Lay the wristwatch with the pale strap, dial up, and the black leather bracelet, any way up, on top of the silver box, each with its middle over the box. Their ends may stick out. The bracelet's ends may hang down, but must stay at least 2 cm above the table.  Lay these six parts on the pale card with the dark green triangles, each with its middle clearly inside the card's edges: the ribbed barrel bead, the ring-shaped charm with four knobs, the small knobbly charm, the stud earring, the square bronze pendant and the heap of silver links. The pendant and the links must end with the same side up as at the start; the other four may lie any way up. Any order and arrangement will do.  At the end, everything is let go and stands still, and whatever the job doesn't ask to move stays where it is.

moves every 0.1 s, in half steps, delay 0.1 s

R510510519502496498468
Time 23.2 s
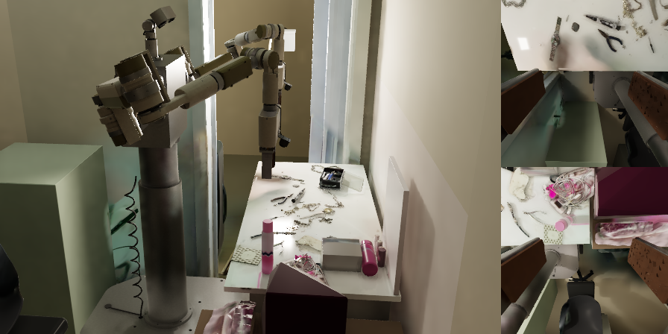C521 R510639597499600500485500401084 L528639786498600500485500401084

R515522542503492496468
R527540573505488489489
R540552596506484487500
R541558604506482487500
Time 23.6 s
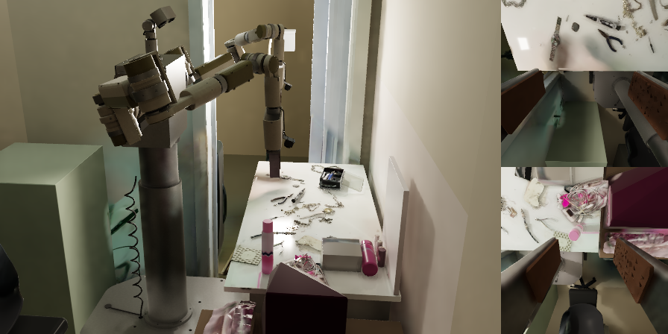C521 R517644609507600504490504401053 L528639786498600500485500401084

R542560608506482485500
R540560608506482485500
R540560608506482485500
R542560608506482485500
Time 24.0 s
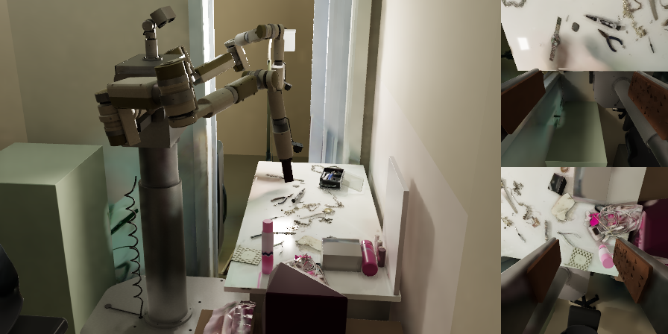C521 R529656631519598511503510401053 L528639786498600500485500401084

R540560608504482483500
R540560610504482483500
R538562612504482485500
R538562610504482483500
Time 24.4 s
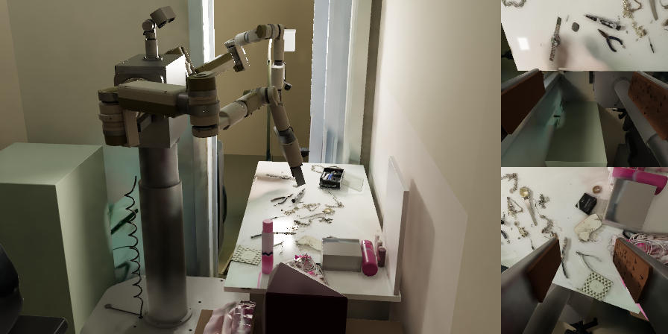C521 R540668654531594517517512402053 L528639786498600500485500401084

R538562612504482483500
R538562610502484484500
R538560612502484482500
R536560612502484484500
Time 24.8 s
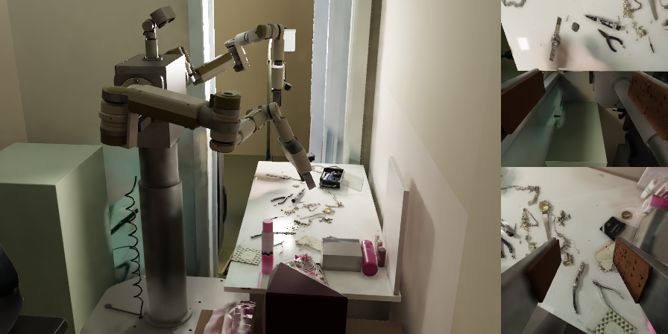C521 R551680677542588523530511405053 L528639786498600500485500401084

R536562612502484484500
R538560614502484482500
R536560614502484482500
R536562614502486482500
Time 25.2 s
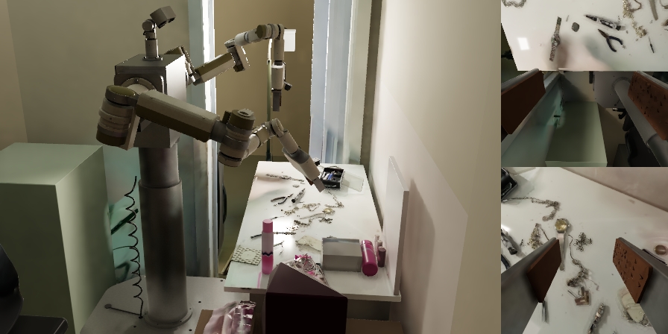C521 R562692700552580529542506409053 L528639786498600500485500401084

R536560612500486482500
R534572599500488486500
R533586585501492490500
R519572554500496496500
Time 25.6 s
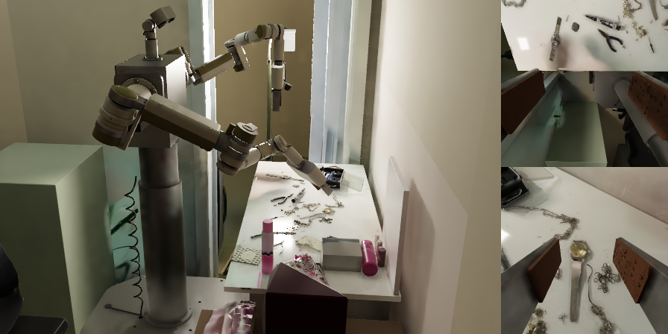C521 R573706721560572535550500413053 L528639786498600500485500401084

R507556527
R500528514
R495504509
R495500507
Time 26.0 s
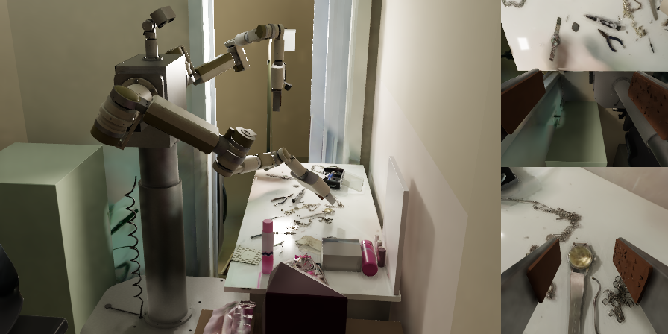C521 R577716724560572534550499414053 L528639786498600500485500401084

R495500507
R495500505
R495500505
R496500502
hold
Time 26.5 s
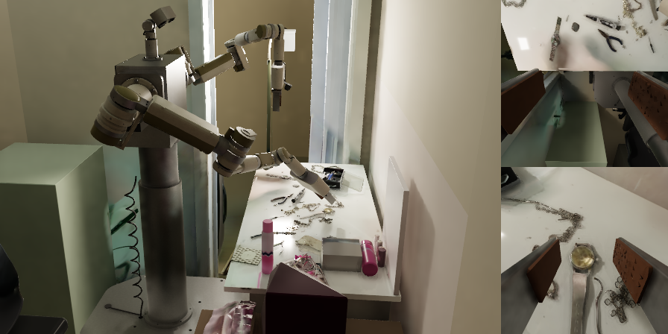C521 R576715725560572535551499414053 L528639786498600500485500401084

hold
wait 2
R505516505
R507534509
R507544511
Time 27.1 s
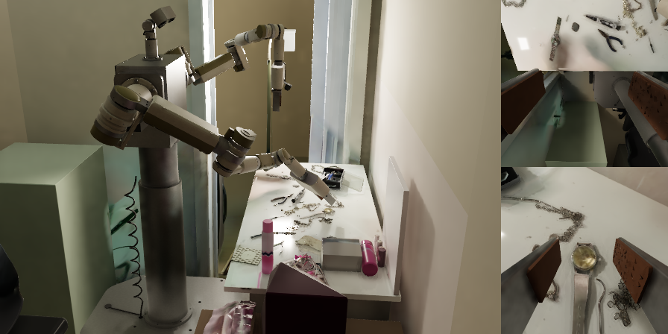C521 R576718726560572535551499414053 L528639786498600500485500401084

R510550513
R507536509
R503520508
R501510506
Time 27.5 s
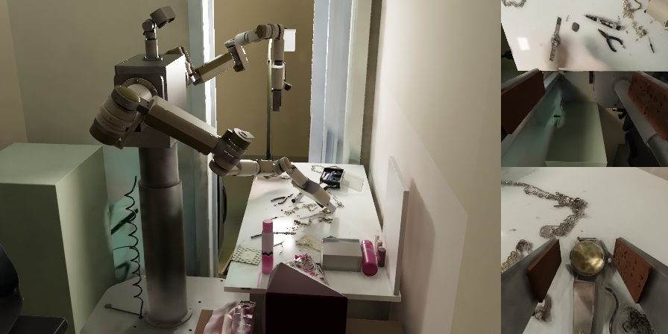C521 R578726728560572535551499414053 L528639786498600500485500401084

R500506502
hold
hold
hold
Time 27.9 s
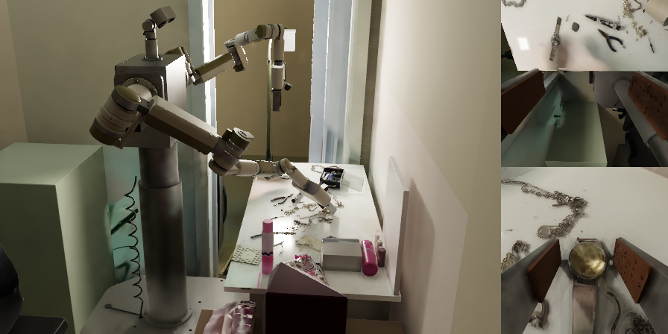C521 R579727728560572535551499414053 L528639786498600500485500401084

hold
R500500500500500500478
R500500500500500500478
R500500500500500500494
R502500500500500500494
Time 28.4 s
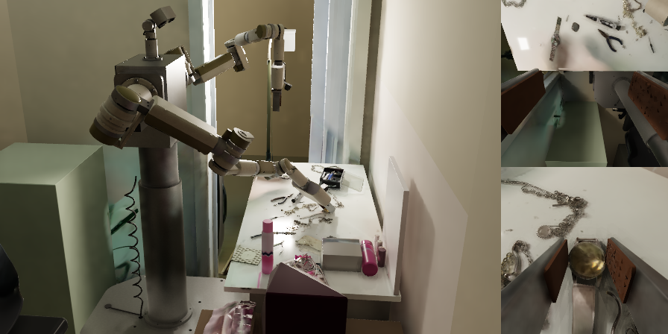C521 R579727728560572535551499414037 L528639786498600500485500401084

R500502500500500500494
R500500500500500500504
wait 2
R500480500
R500458500
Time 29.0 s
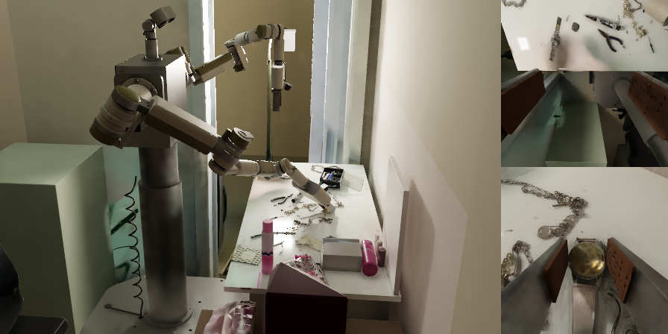C521 R578727729560572535551499414037 L528639786498600500485500401084

R502428480
R505408455
R510432416
R510464388
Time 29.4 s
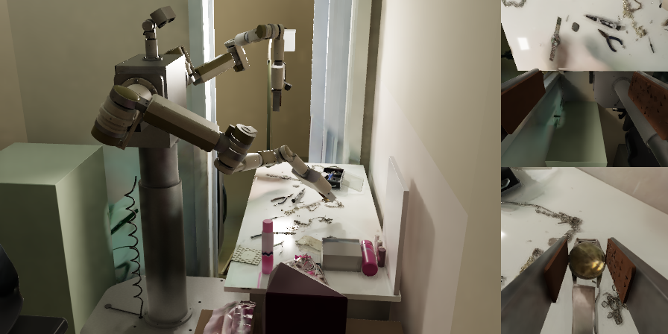C521 R578712723560572536552499414037 L528639786498600500485500401084

R509482374500502498500
R510486370
R508488372
R508486372500504500500
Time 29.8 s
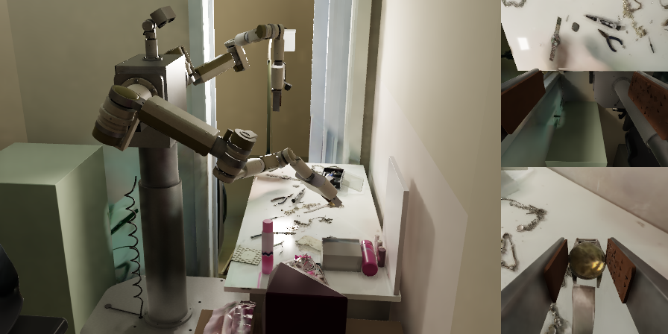C521 R579708697560572535551499414037 L528639786498600500485500401084

R506486372
R507486374
R508488372
R507486374
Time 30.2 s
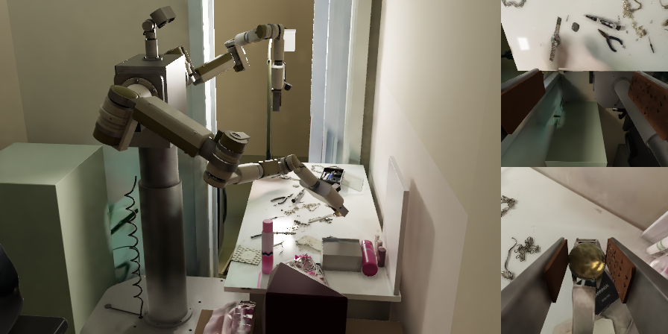C521 R580705671561572535550499414037 L528639786498600500485500401084

R507486374
R507486374
R507498374
R505510380500504500500
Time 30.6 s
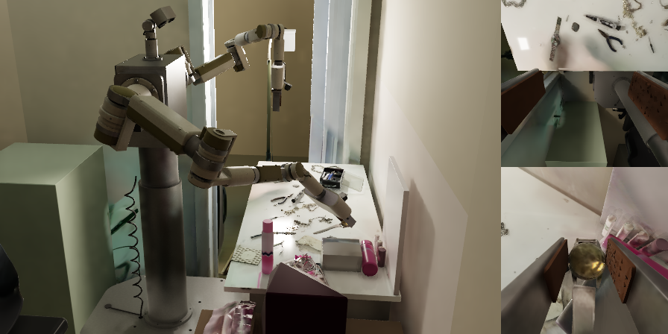C521 R581702645561572535550499414037 L528639786498600500485500401084

R503536423
R502558466
R499548488
R496530502
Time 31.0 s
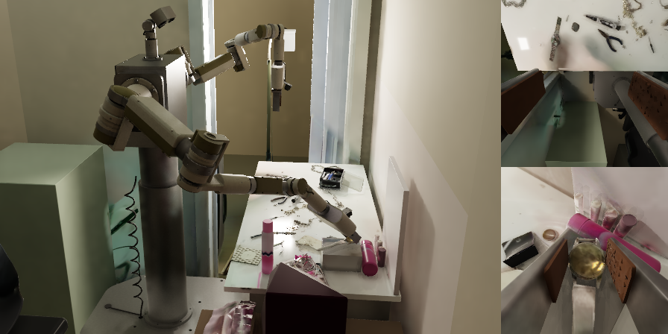C521 R581710631561572534549500413037 L528639786498600500485500401084

R500514502
hold
hold
hold
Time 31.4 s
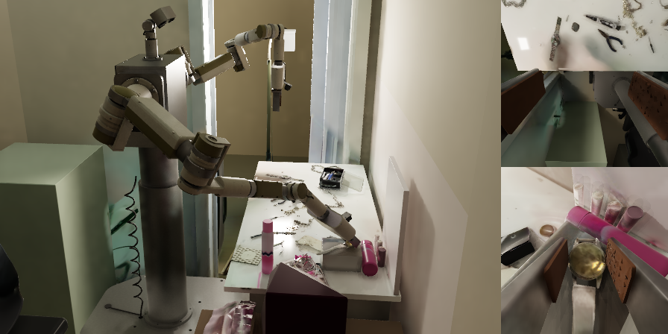C521 R581712631561571534549499413037 L528639786498600500485500401084

R500500500500500500514
R500500498500500500509
hold
hold
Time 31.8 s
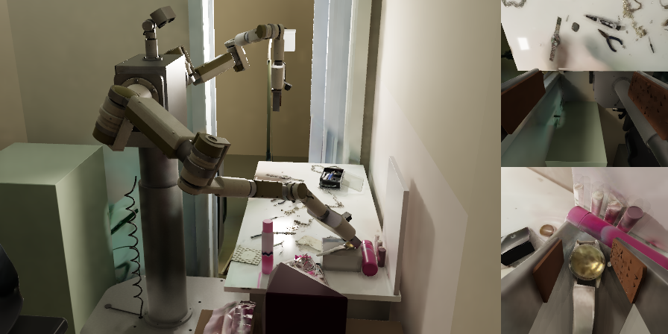C521 R581712631561571534549499413047 L528639786498600500485500401084

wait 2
R498476500500502504500
R498452500499504508500
R467444528498512520500
R434448551498518534500
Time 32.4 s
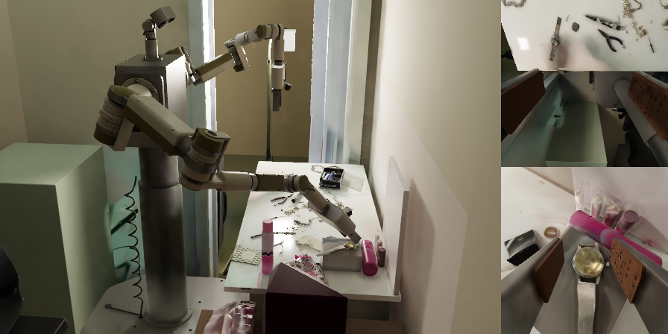C521 R579707632557576531545502411047 L528639786498600500485500401084

R416474571498518534500
R407500578496518531500
R397512583495516529500
R397512583495518529500
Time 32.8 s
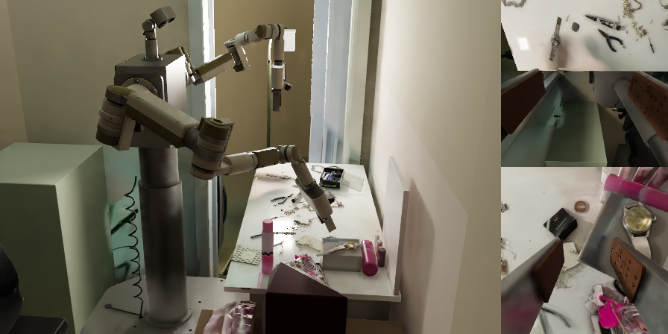C521 R560704646540589521529510405046 L528639786498600500485500401084

R397514581494518529500
R399514581491518527500
R397514583491520527500
R397514583491520527500
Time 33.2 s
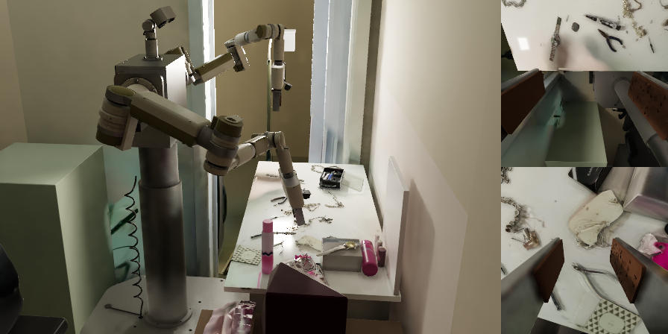C521 R538707662522597511511508401046 L528639786498600500485500401084

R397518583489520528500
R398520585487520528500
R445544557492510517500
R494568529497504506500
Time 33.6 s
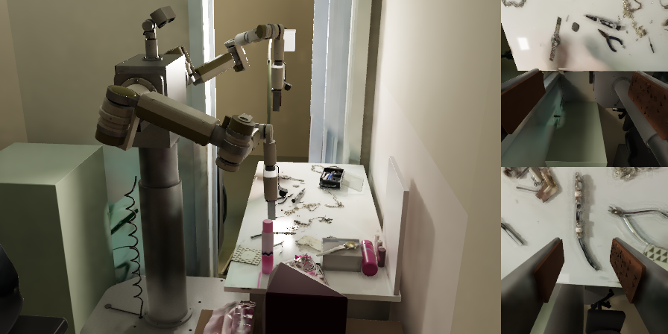C521 R517712679503600501494501400046 L528639786498600500485500401084

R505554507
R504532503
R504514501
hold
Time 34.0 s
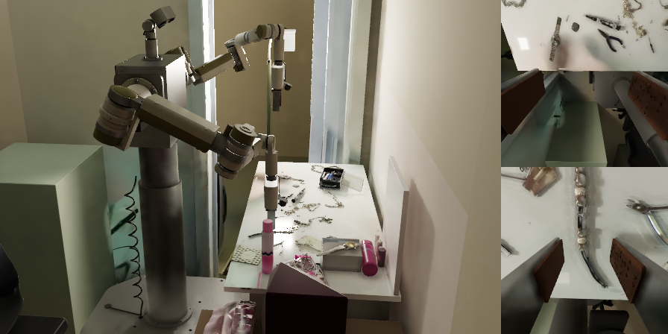C521 R518721680501600499492499400046 L528639786498600500485500401084

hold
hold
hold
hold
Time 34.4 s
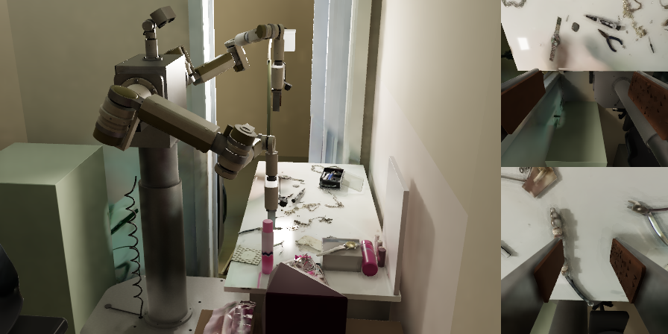C521 R519721680501600499492499400046 L528639786498600500485500401084

hold
R482502514500496500476
R463502531500494500476
R457518542502492502492
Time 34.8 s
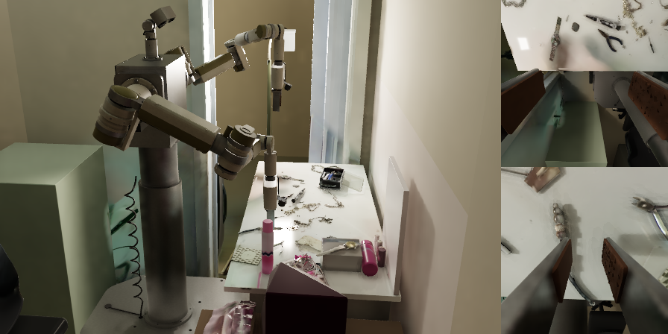C521 R516722683501600499494499400027 L528639786498600500485500401084

R459534545500490500500
R479534527
R501530508
R508520499
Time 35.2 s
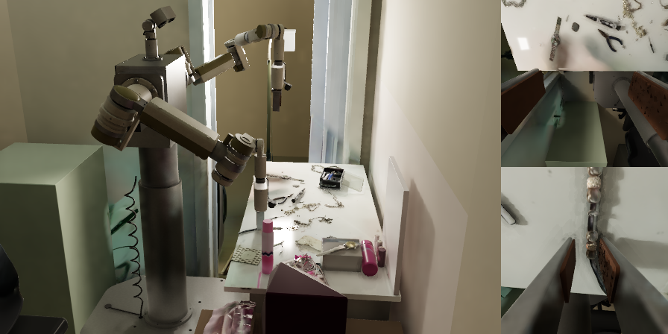C521 R510728690501600500499500400023 L528639786498600500485500401084

R504510500
R502504500
hold
hold
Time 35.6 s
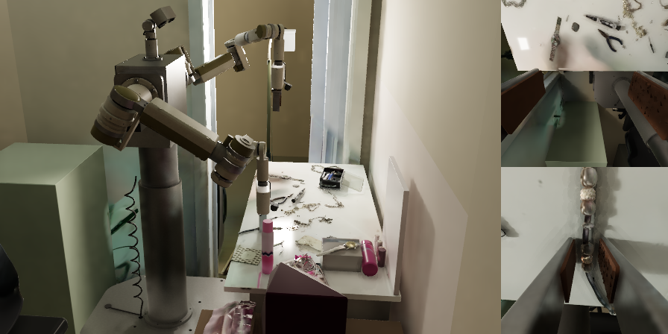C521 R511730689501600499499499400022 L528639786498600500485500401084

hold
R500500500500500502485
R500500500500500502485
hold
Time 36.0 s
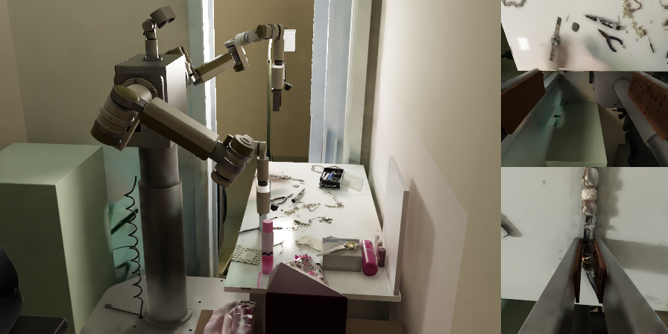C521 R511730690501600500499500400010 L528639786498600500485500401084

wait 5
R500476500500500500495
R500452500502498500505
R520424483502494498500
R538402467500490498500
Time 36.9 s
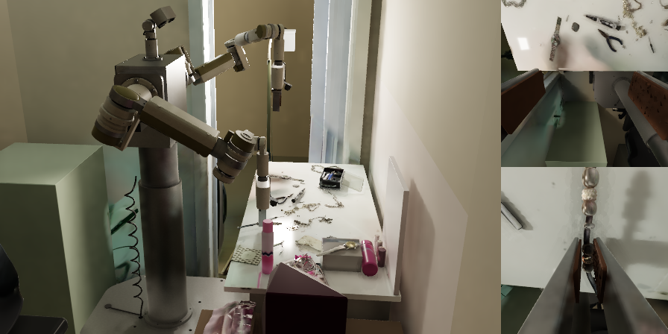C521 R511723690500600500500500400010 L528639786498600500485500401084

R570426443500488498500
R593458422500490498500
R598474413498492500500
R600480415498492500500
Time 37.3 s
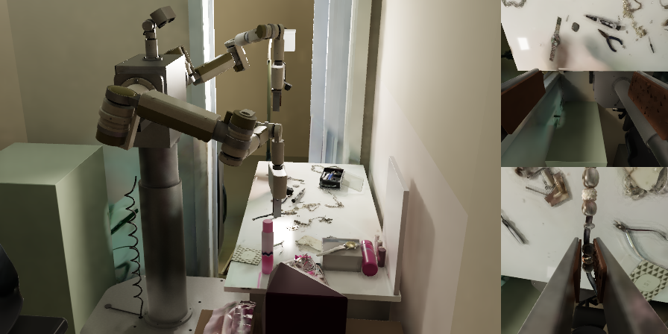C521 R526710677500600500510500401010 L528639786498600500485500401084

R600484415500492498500
R596484416500492498500
R594484414500492500500
R596484414500492500500
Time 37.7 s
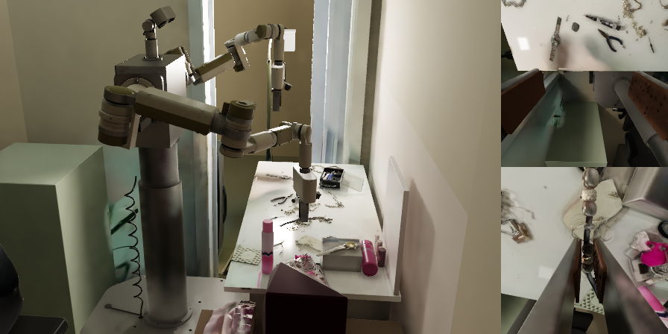C521 R547706658500600499518499402010 L528639786498600500485500401084

R597490418500492500500
R595496420500492500500
R562530448
R529562474
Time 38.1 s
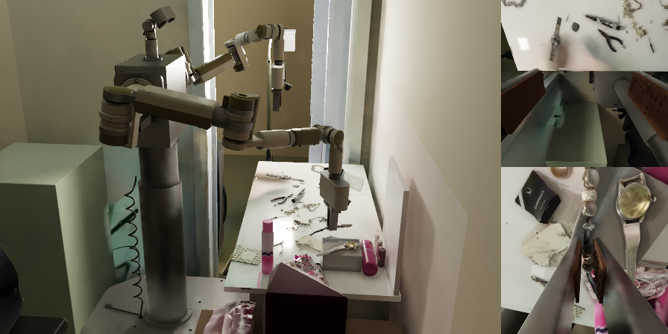C521 R567706640501600499524499403010 L528639786498600500485500401084

R507554493
R500532500
R498516500
R498504500
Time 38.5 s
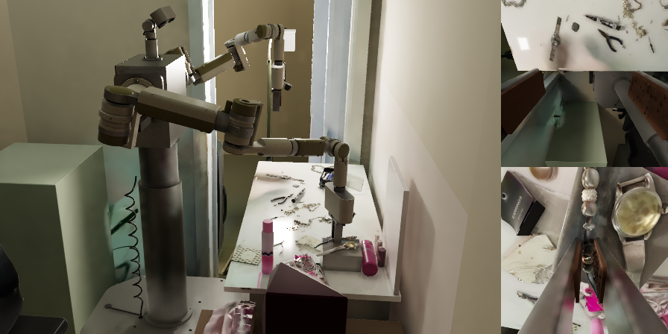C521 R569715638500600500523500403010 L528639786498600500485500401084

hold
hold
R500500500500498500514
R500500500500498500509
hold
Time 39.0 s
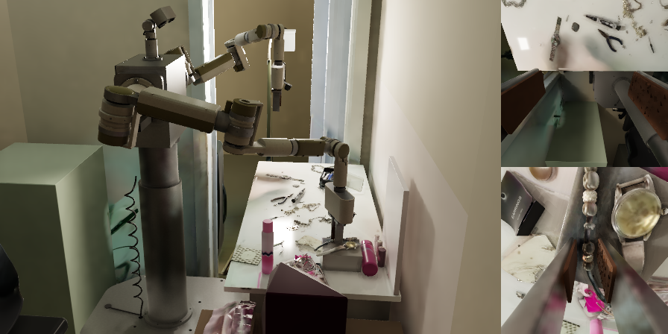C521 R569715638500600500524500403020 L528639786498600500485500401084

hold
hold
hold
R500476500
R500454500
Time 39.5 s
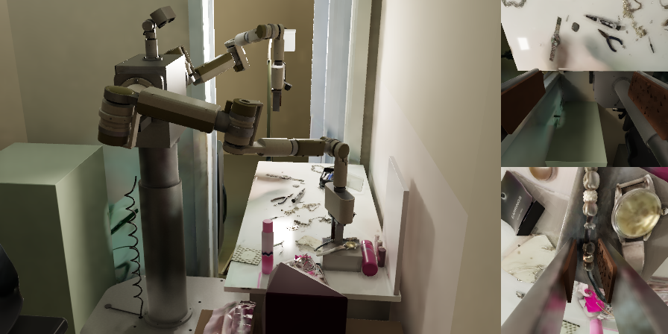C521 R569714638500600500524500403020 L528639786498600500485500401084

R475446529500494498500
R449448559500490498500
R433478577500490500500
R424506586500492500500
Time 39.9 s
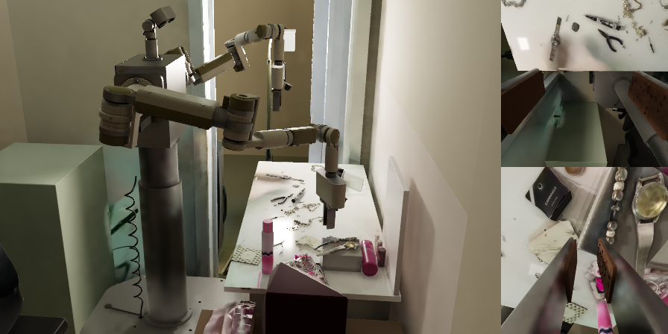C521 R562704647501600500529499404020 L528639786498600500485500401084

R417516591500490500500
R415516593500490500500
R417516593500490500500
R417518595500490502500
